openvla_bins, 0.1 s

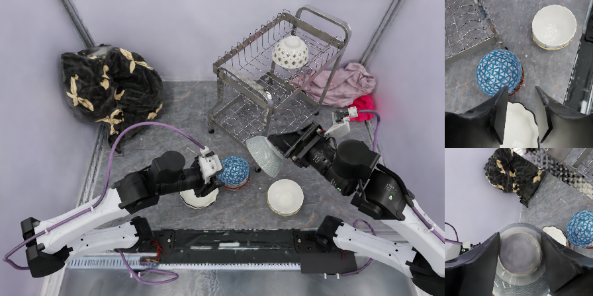R 142 -20 662, -54 -63 56, 54 25 80, 50. L -9 87 774, 86 -11 50, 34 85 -39, 32. Camera 954, -3 -50 -87

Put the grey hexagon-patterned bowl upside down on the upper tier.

131 121 122 136 134 128 26 131 128 131 126 120 133 94
